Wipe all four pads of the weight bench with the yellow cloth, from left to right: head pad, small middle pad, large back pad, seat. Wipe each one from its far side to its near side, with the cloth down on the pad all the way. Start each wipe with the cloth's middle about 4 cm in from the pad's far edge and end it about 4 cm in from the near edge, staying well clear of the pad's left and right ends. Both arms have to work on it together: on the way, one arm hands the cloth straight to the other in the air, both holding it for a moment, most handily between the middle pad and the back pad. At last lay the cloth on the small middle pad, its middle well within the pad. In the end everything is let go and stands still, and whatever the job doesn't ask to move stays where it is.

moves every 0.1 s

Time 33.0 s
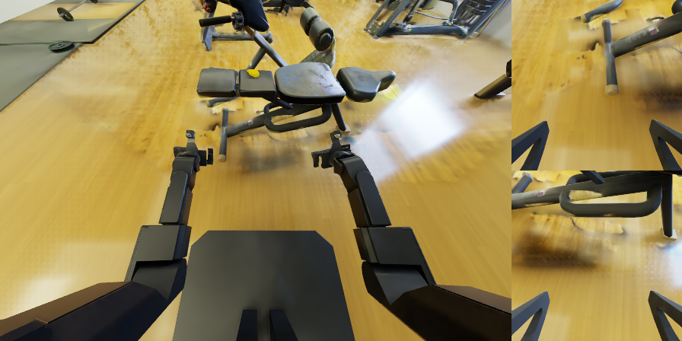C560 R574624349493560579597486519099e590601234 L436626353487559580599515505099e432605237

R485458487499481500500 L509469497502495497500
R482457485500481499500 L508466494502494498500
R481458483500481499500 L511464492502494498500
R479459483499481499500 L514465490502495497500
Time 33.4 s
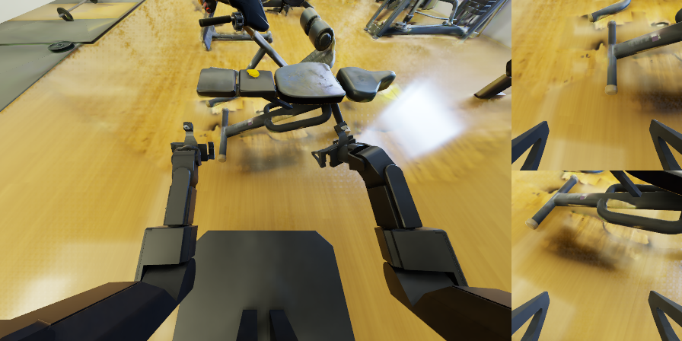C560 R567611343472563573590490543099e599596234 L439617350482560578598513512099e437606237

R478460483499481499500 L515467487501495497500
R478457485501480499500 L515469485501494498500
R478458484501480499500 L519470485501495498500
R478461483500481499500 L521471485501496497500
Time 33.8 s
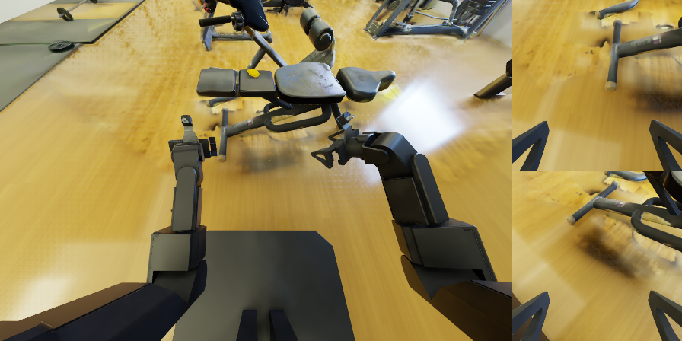C560 R557597334452565559574494567099e608591238 L443606344477563574597511521099e444607237

R478465484500483499500 L517473486502496497500
R480468485500484498500 L515476487501496497500e507500503
R484475488500487498500 L512482490501497498500e501500504
R487478491501489499500 L510483494502498500500
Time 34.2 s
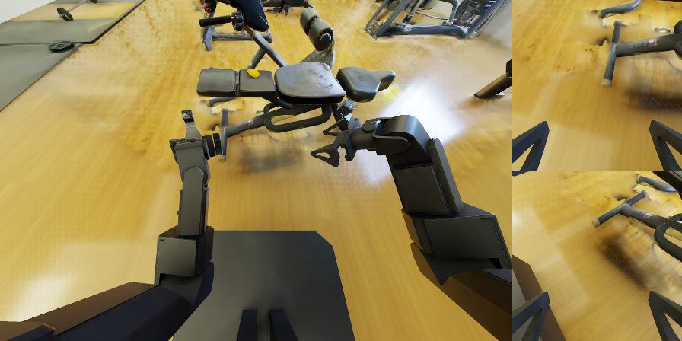C560 R548585327438566543556498583099e614584245 L449598339474564572596508527099e449607238

R488482491500489500500e520477516 L505486493501497500500
R490484492500490499500e522474516 L508486495501498498500
R496488493500492496500 L508488496501498498500e501499506
R494491496501495498500 L505490498e497499505
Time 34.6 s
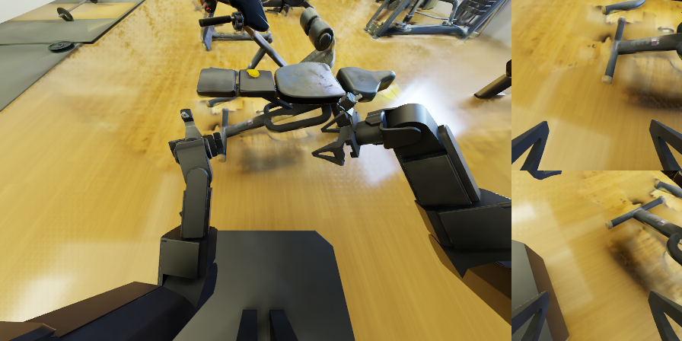C560 R545580323434567534545499589099e620577250 L452596336474566570595506530099e450607238

R492492496501494500500 L503490499501499501500
R494492496500493500500e513480511 L498490498501497501500
R496492498500493500500e515477513 L501489500
R502495498500494497500 L503489501502499499500
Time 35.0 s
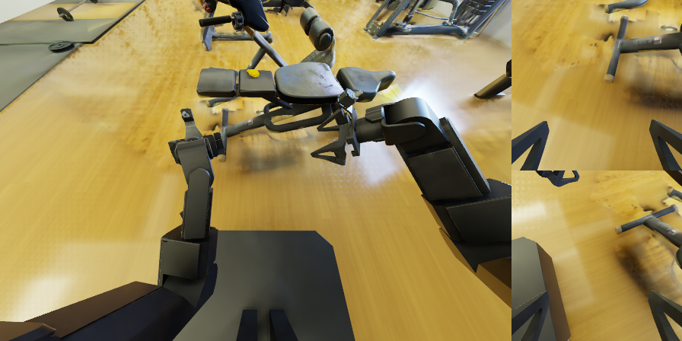C560 R542577321430566528537500593099e622573253 L451595334471567569594508532099e450607238

R498495498499494499500 L504489500502498499500
R496496498499494500500 L505488501502498499500
R499498502500497499500e507485509 L505490501e499499507
R500499503e507487506 L503490503e496499507
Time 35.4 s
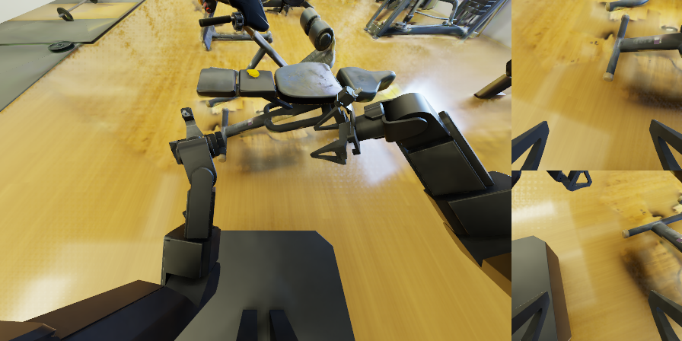C560 R539575319428565522529501596099e624570256 L453594333471568568594506534099e452607239

R505501503 L500491503
R503500503 L497492503
R502501502 L497493502
R502500503 L497493502
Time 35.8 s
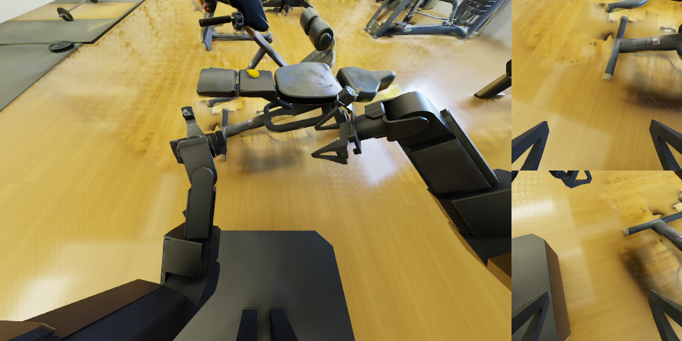C560 R540575320428566522529500596099e625568256 L454594334471567568594506534099e452607239

R502500502 L498494502
R502500501 L499496501
hold
hold
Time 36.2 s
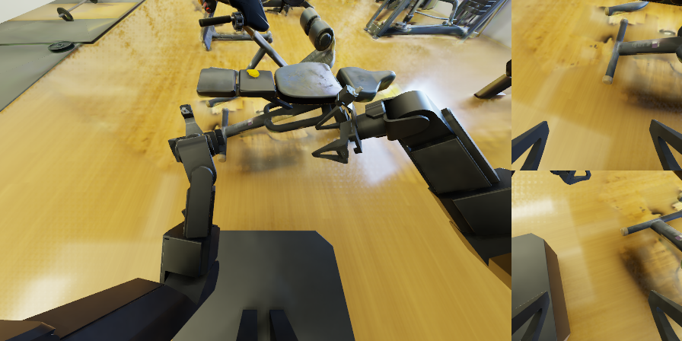C560 R540575320429566522530500596099e625568257 L453592334471566569594506534099e451607240

B504499501
B509497501
B514496500
B517494500
B519493500
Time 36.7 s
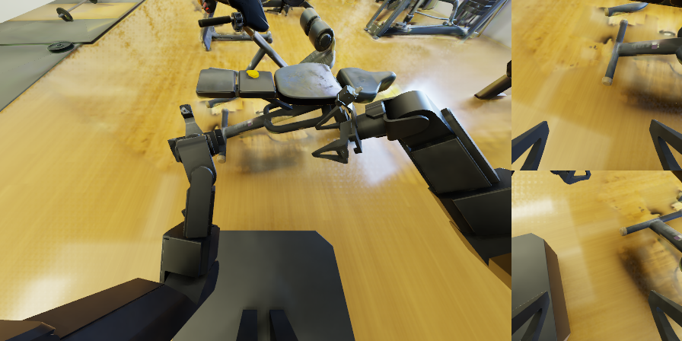C560 R543576318428566521528500596099e628569256 L455594331470566569593506535099e455609237

B519493500
B520493500
B520493500
B520493500
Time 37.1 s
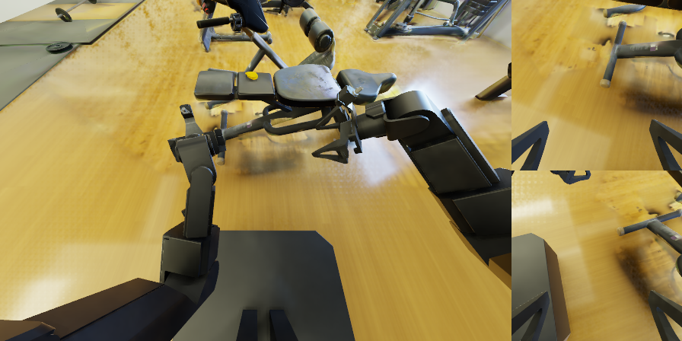C560 R541575319428566521529500596099e626568256 L454593332470566569593506535099e453608238

B520493500
B519493500
B519493500
B519493500
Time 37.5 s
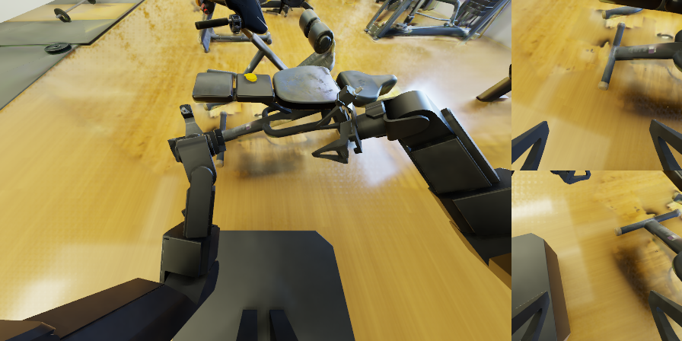C560 R540574319428566521529500596099e625567256 L453592332470566569593506535099e452607239

B519493500
B519493500
B519493500
B519493500
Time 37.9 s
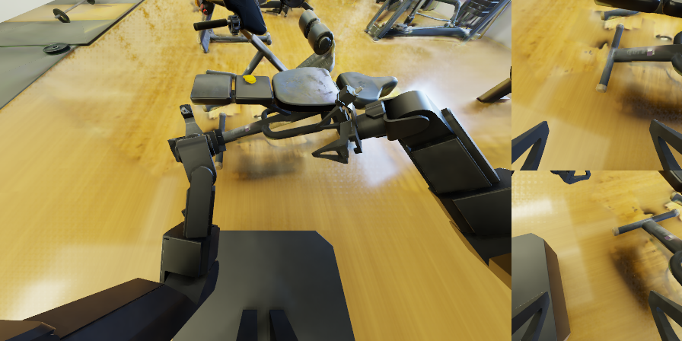C560 R541576318428566521528500596099e626569256 L453593330469566569593506536099e453608236

B520493500
B520493500
B520493500
B519493500
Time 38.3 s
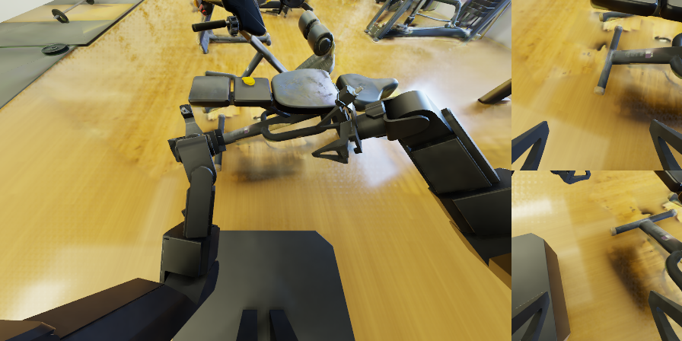C560 R542576318428566521528500596099e627569256 L454594331470566569593506535099e454609237

B519493500
B519493500
B519493500
B519493500
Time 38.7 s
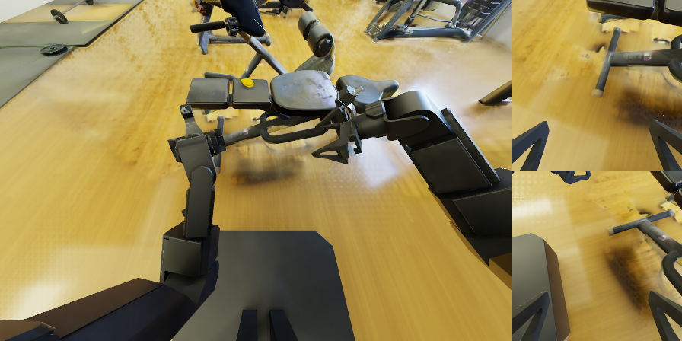C560 R542573321428566521529500596099e627566258 L454591334470566569594506535099e453606240

B520493500
B520493500
B520493500
B519493500
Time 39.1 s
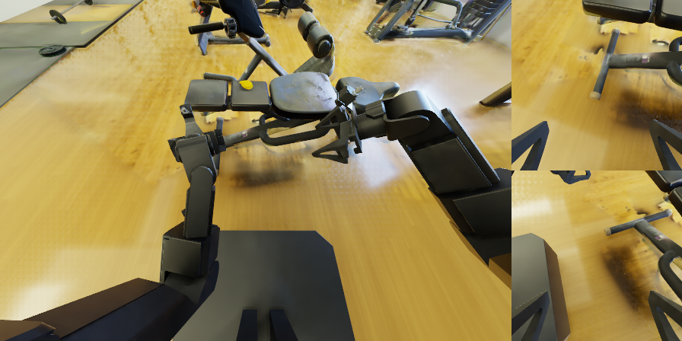C561 R538579318428566521528500596099e624572255 L451596330470566569593506535099e450611236

B519493500
B519493500
B519493500
B519493500
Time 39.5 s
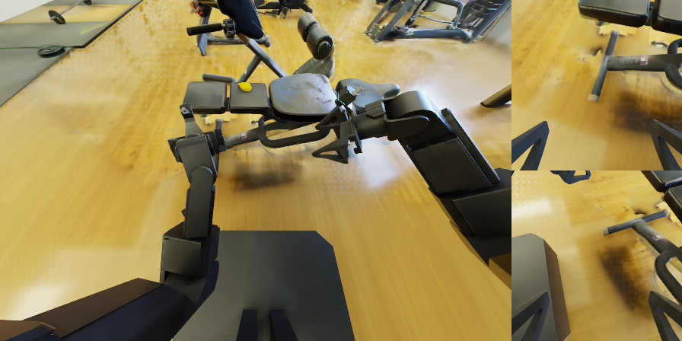C560 R540578317428566521528500596099e625571255 L452595330470566569593506536099e452610236

B520493500
B520493500
B520493500
B519493500
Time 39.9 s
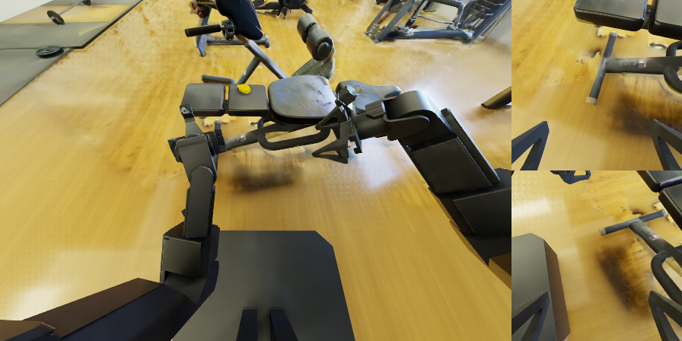C561 R540576317428566521529500596099e625569254 L452593330470566569593506535099e452609236

B519493500
B519493500
B519493500
B519493500
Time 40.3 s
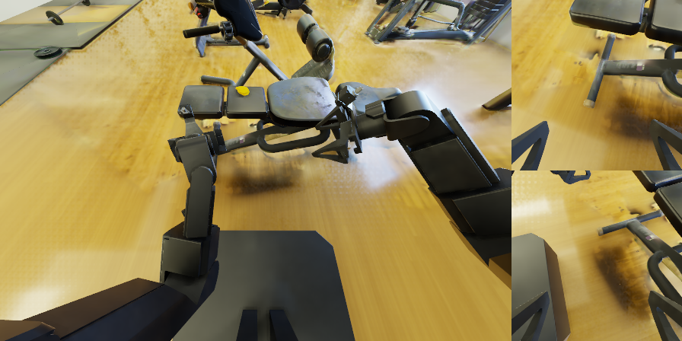C560 R542578317428566521528500596099e627571255 L454595330470566569593506535099e453610236

B519493500
B519493500
B520493500
B520493500
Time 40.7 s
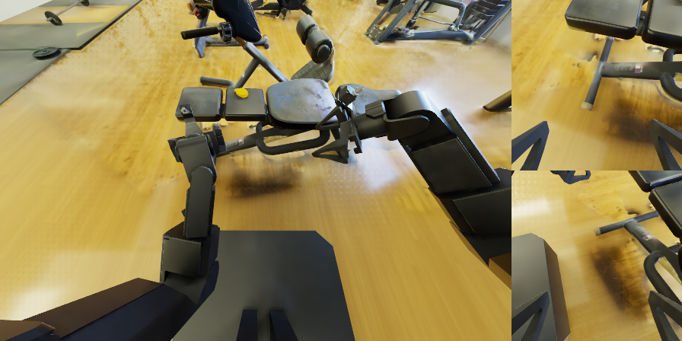C560 R536576319429566522529500596099e621569255 L449593332471566569594506534099e447608238

B520493500
B520493500
B519493500
B519493500
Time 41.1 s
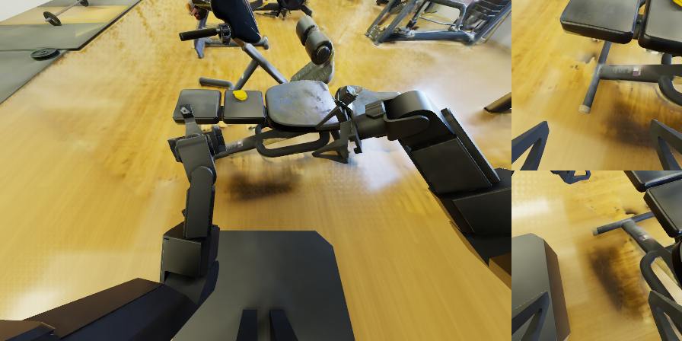C560 R543574318428566521529500596099e628567256 L455592331470566569593506535099e454607238

B519493500
B519493500
B519493500
B519493500
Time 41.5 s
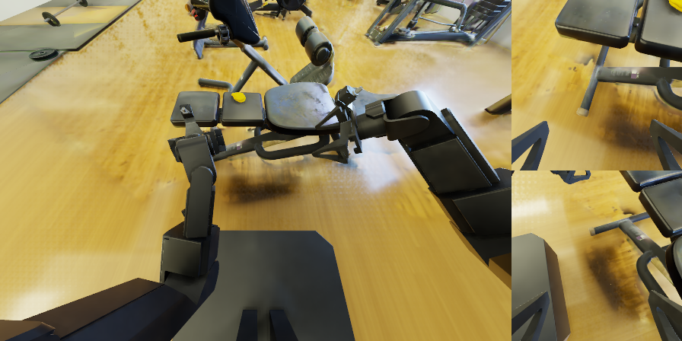C561 R540577316428566521528500596099e626570254 L452595329470566569593506536099e452610235

B519493500
B520493500
B520493500
B520493500
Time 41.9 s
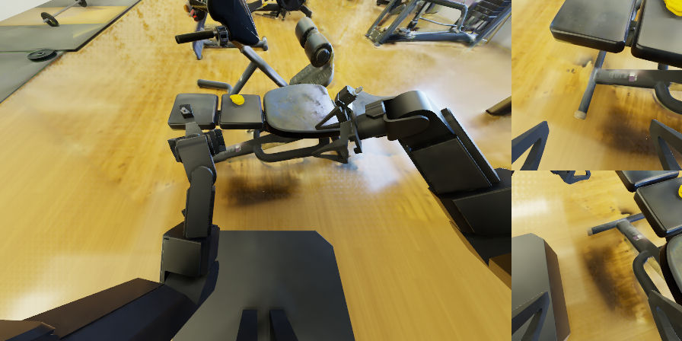C561 R546574318428566521528500596099e631567256 L458592331470566569593506536099e458607237

B520493500
B519493500
B519493500
B519493500
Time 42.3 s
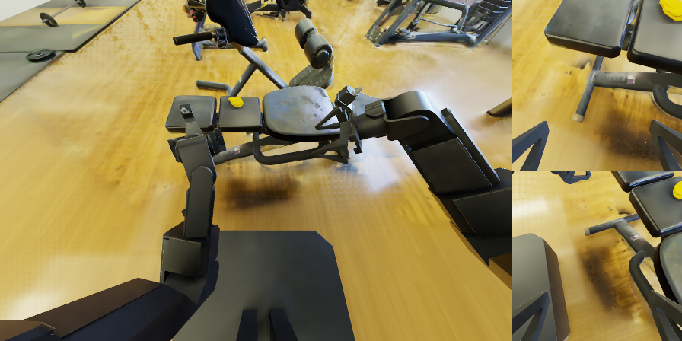C561 R538578316428566522529500596099e623571253 L451595330470566569594506535099e449611236

B519493500
B519493500
B519493500
B519493500
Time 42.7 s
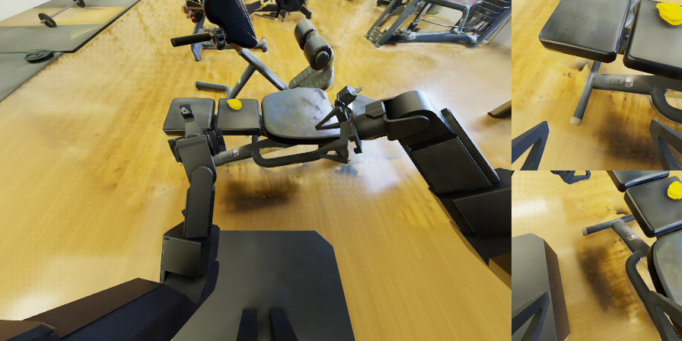C560 R540579322428566521528500596099e625572260 L452596335470566569593506535099e452612241

B520493500
B520493500
B520493500
B520493500
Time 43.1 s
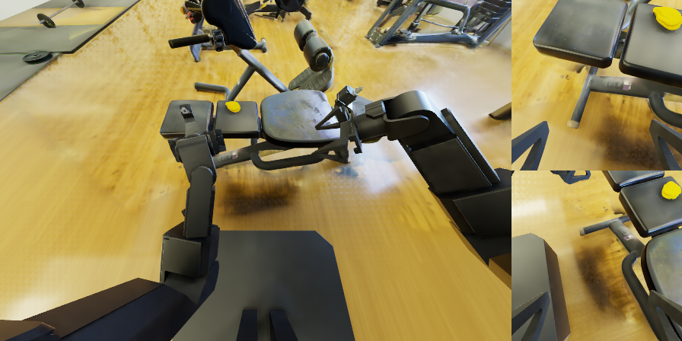C560 R545575317428566521528500596099e630567255 L458592330470566569593506535099e457607236

B519493500
B519493500
B519493500
B519493500
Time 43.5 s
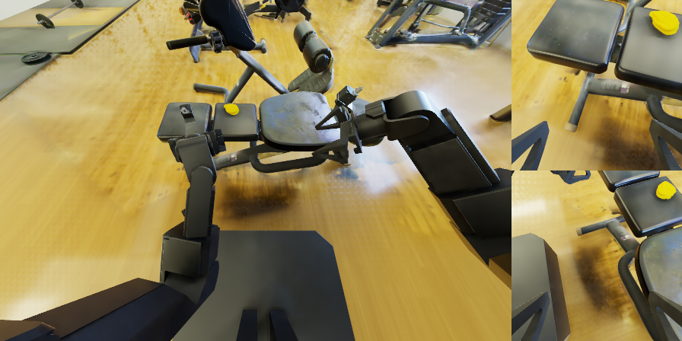C560 R541576316429566522529500596099e626569253 L454593330471566569594506534099e452608236

B519493500
B519493500
B519493500
B520493500
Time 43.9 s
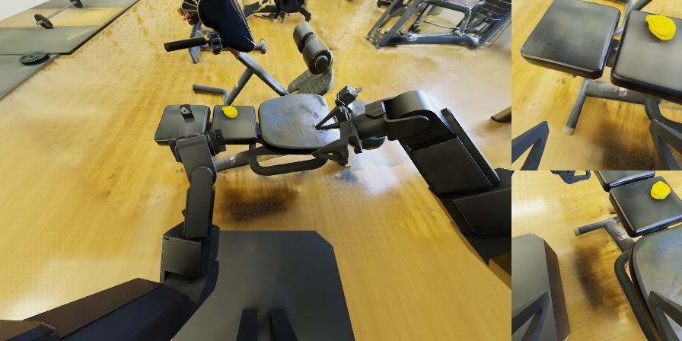C561 R541576318428566520527500596099e627569256 L453593329469566568593506536099e454608236

B520493500
B520493500
B519493500
B519493500
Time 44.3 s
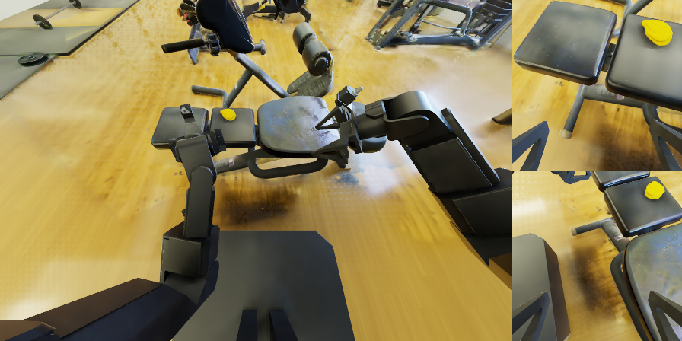C559 R539574317429566522530500595099e623567254 L452592332471566569594506534099e450607238

B519493500
B519493500
B519493500
B520493500
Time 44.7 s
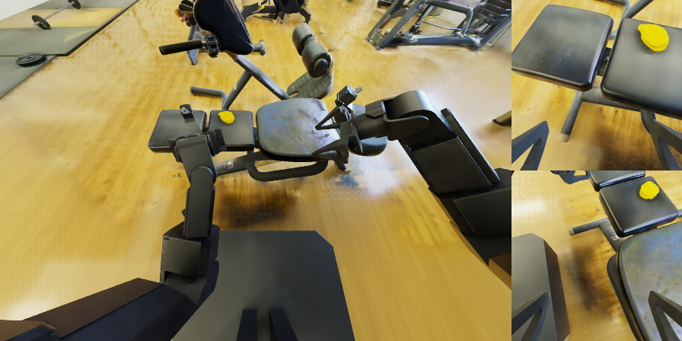C561 R544576312429566522530500596099e629569249 L457594326471566569594506534099e455609232

B520493500
B520493500
B519493500
B519493500
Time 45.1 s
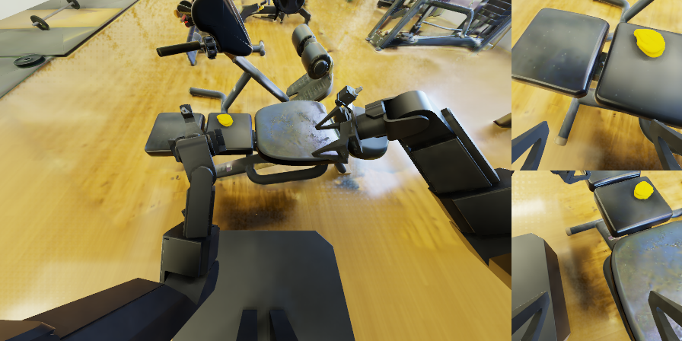C560 R540575319428566522529500596099e625567256 L452592332470566569594506535099e451607239

B519493500
B519493500
B519493500
B520493500
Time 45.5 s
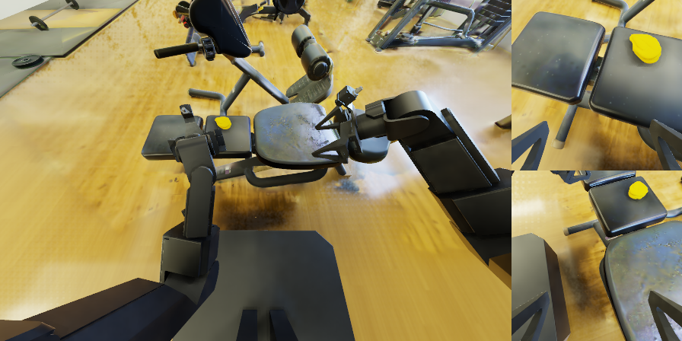C560 R544577314428566521529500596099e629569252 L457594327470566569593506535099e456609233

B520493500
B520493500
B519493500
B519493500
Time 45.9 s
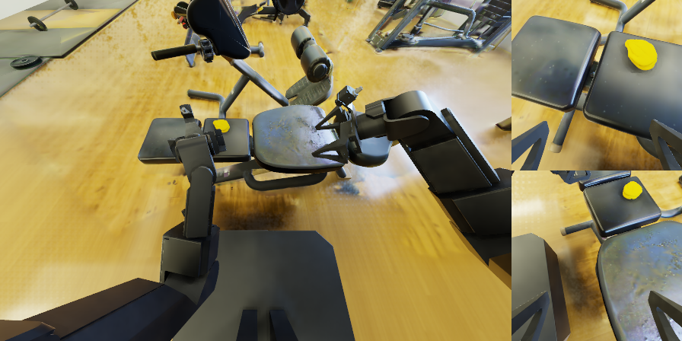C561 R540577315429566522530500595099e624570251 L453595329471566569594506534099e451610235

B519493500
B519493500
B519493500
B520493500
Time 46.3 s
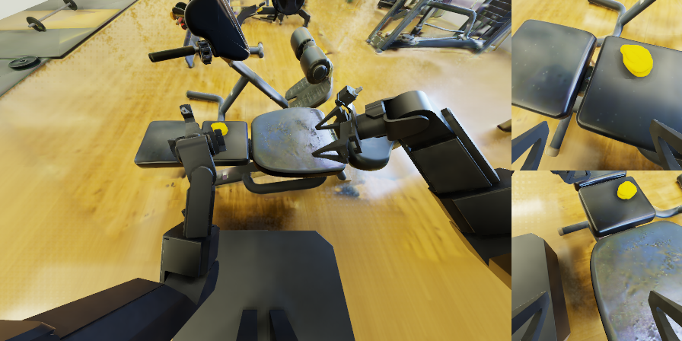C561 R541579318428566521528500596099e627572256 L453596330469566569593506536099e453611236

B520493500
B520493500
B519493500
B519493500
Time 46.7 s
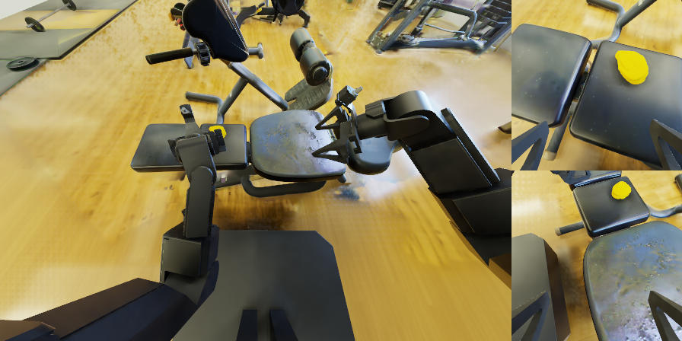C560 R543575317428566521529500596099e628568255 L455593331470566569593506535099e455608237

B519493500
B519493500
B519493500
B519493500
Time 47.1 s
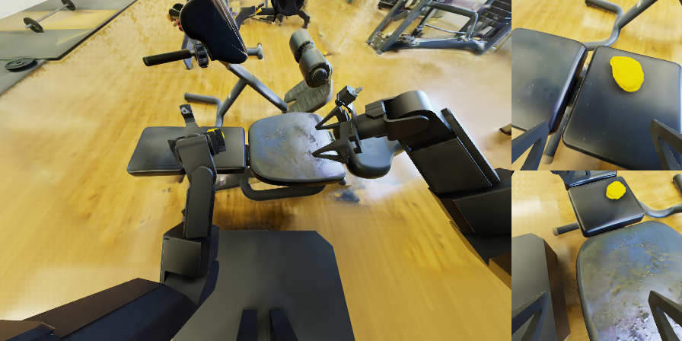C560 R540575318428566522529500596099e625568255 L453592331470566569594506535099e451608238

B520493500
B520493500
B520493500
B520493500
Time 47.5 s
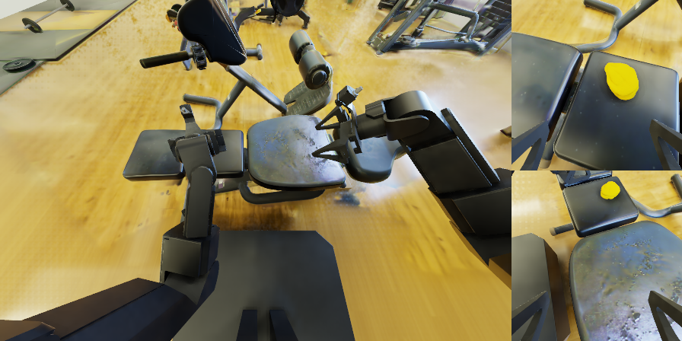C560 R542578315428566522529500596099e626571252 L454595329470566569594506535099e453610235

B519493500
B519493500
B519493500
B519493500
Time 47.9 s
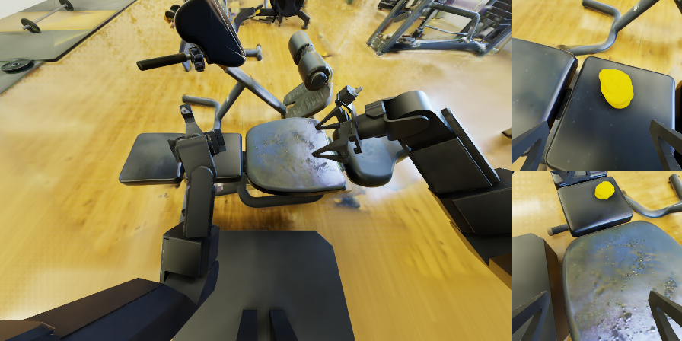C560 R542577319428566521528500596099e628570257 L454594332470566569593506536099e454610238

B519493500
B519493500
B519493500
B519493500
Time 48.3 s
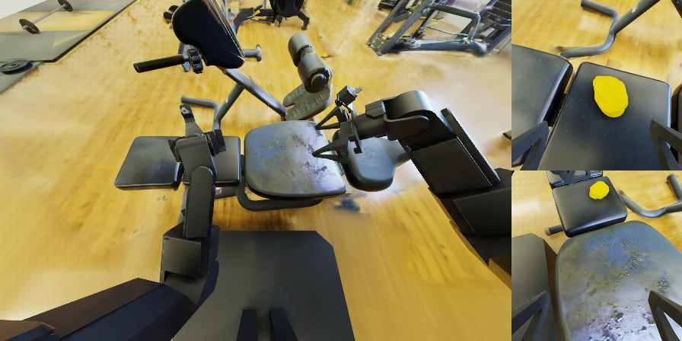C560 R536575317428566522529500596099e621568254 L448592331470566569594506535099e447607237

B520493500
B520493500
B520493500
B520493500
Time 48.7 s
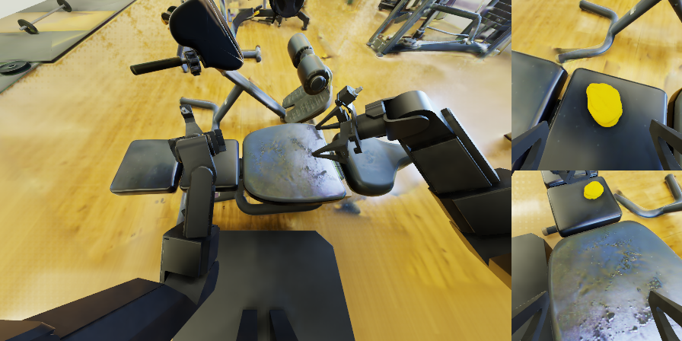C560 R540576319428566522529500596099e624569255 L452593332470566569594506535099e451608238

B519493500
B514495500
B510496500
B505497500
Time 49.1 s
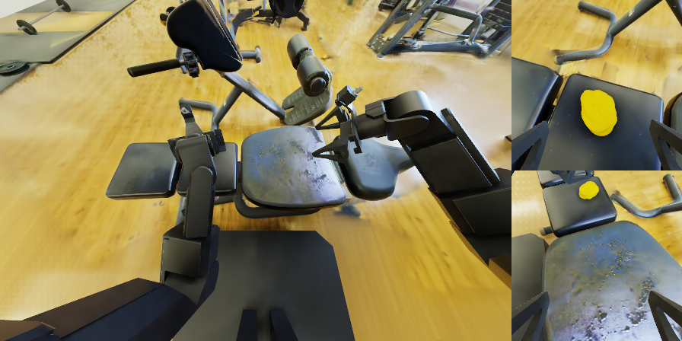C560 R539576319428566521528500596099e624569257 L451593331470566569593506536099e451608238

hold
hold
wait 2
L496512507500500500495
L491523513500500500495
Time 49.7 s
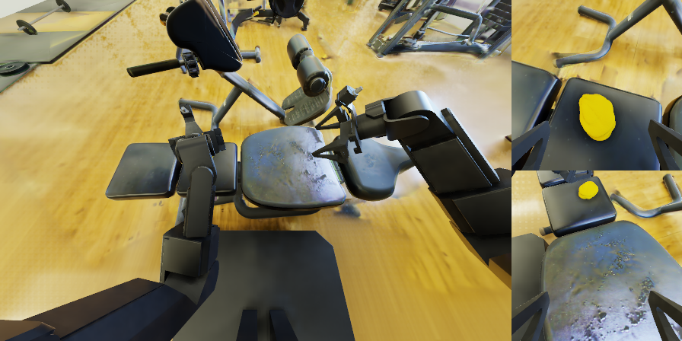C560 R539576319428566521528500596099e624569257 L451593332469564570593505536097e451608238

L491538510
L490539505497499501500
L494536501496500500500
L495533498495500500500e486500493
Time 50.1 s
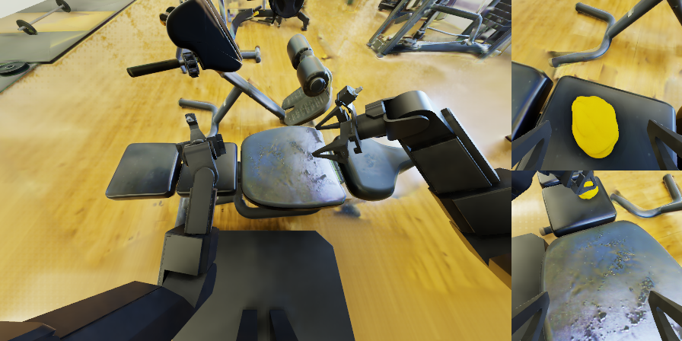C560 R539576319428566521528500596099e624569257 L449604337470564571593504536095e449608235

L494523499497499501500e484499497
L497519499498501502500
L502520498
L502521496496501500500
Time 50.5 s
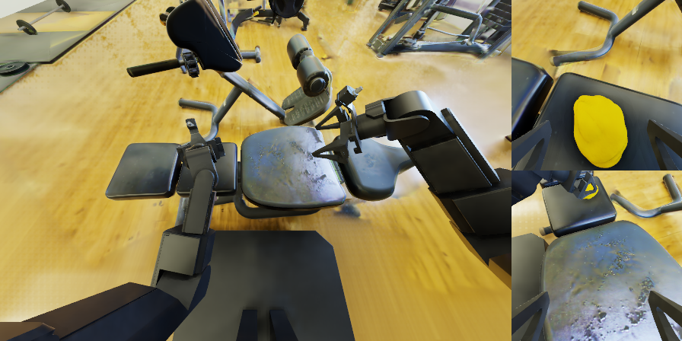C560 R539576319428566521528500596099e624569257 L447608337469563571593505537095e446608235

L502519496496501500500
L501516498e491499498
L501517497e490499497
L499517498
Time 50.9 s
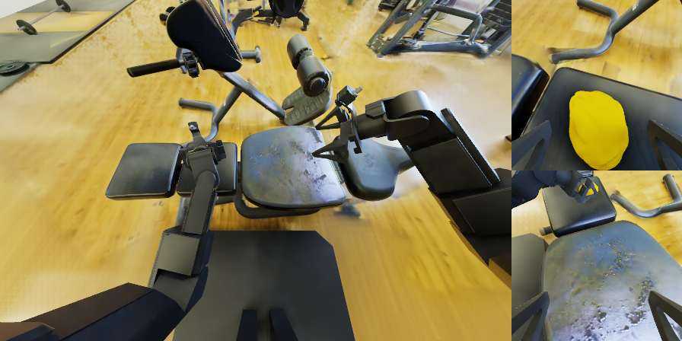C560 R539576319428566521528500596099e624569257 L447611338469564570593505536095e444608235

L500515497
L501513496
L501510496
L501509496
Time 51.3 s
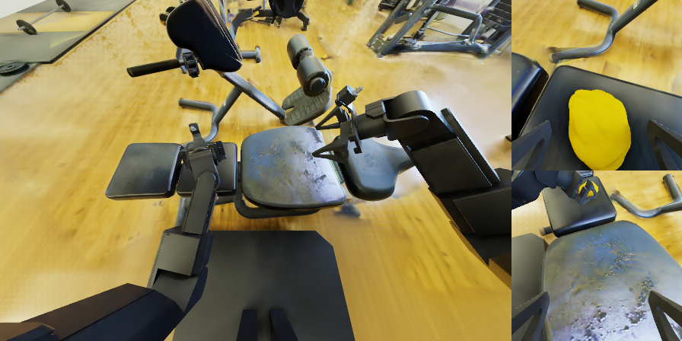C560 R539576319428566521528500596099e624569257 L447613337469565570593505536095e444608234

L501509497
L500507497
L499504499
hold
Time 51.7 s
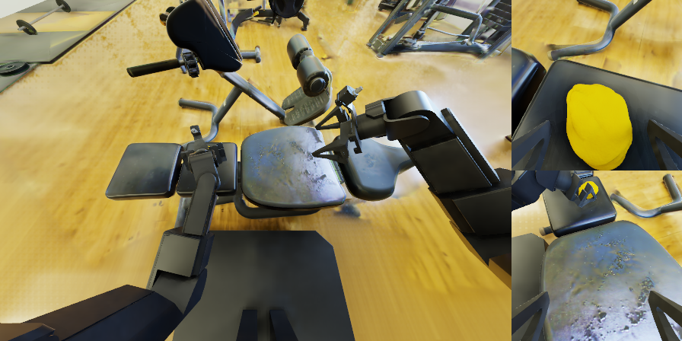C560 R539576319428566521528500596099e624569257 L447615337470566569593506536095e443608234

hold
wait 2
L500500500500500500495
L500500500500500500495
L500500500500500500492
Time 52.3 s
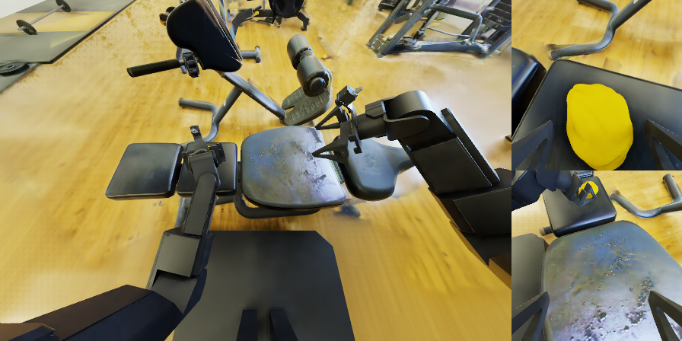C560 R539576319428566521528500596099e624569257 L447615337470566569593506536088e443608234

L500500500500500500492
L500500500500500500492
L500500500500500500492
L500500500500500500492
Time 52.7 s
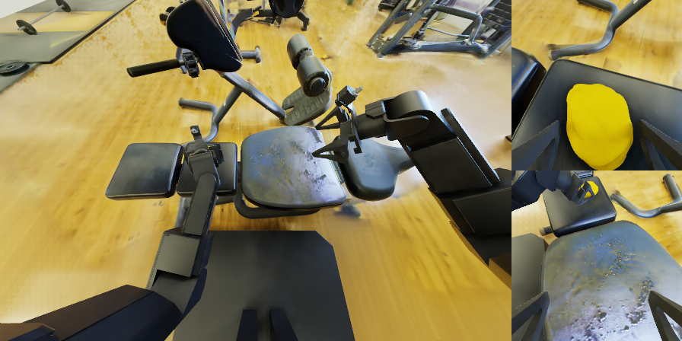C560 R539576319428566521528500596099e624569257 L447615337470566569593506536074e443608234

L500500500500500500492
L500500500500500500492
L500500500500500500492
L500500500500500500492
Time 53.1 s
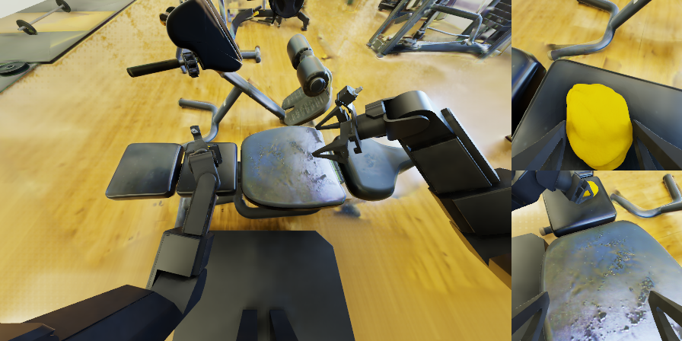C560 R539576319428566521528500596099e624569257 L447615337470566569593506536061e443608234

L500500500500500500492
L500500500500500500492
L500500500500500500492
L500500500500500500492
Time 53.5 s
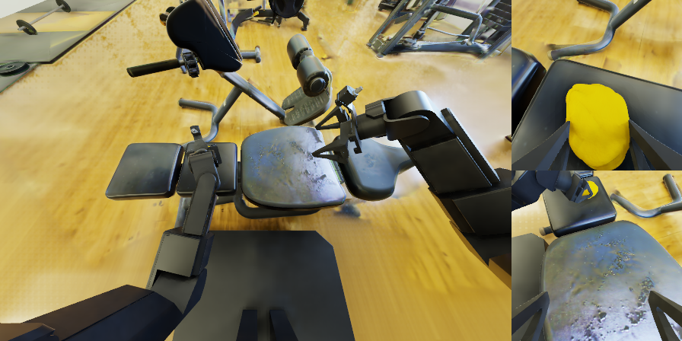C560 R539576319428566521528500596099e624569257 L447615337470566569593506536054e443608234

L500500500500500500495
L500500500500500500495
L500494500500500500506
L500488500
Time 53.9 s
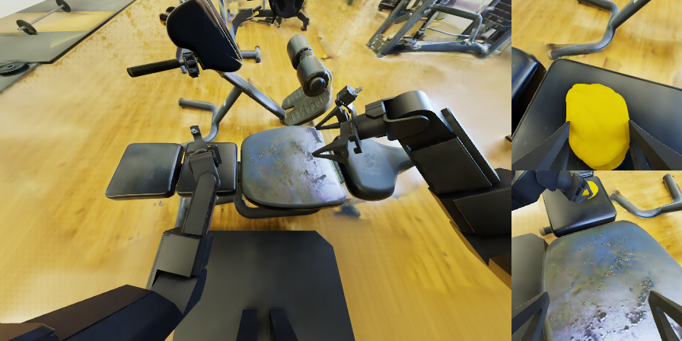C560 R539576319428566521528500596099e624569257 L447615336470567568593506536053e443608234

L500477501
L500468502
L499470506505500501500
L499478507506500501500
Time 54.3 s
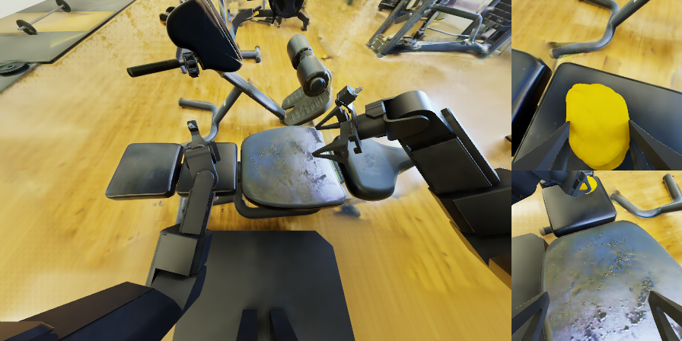C560 R539576319428566521528500596099e624569257 L448610335470568567593506536053e443608235

L499489504
L499491503
L499491503
L499491503
L499492503
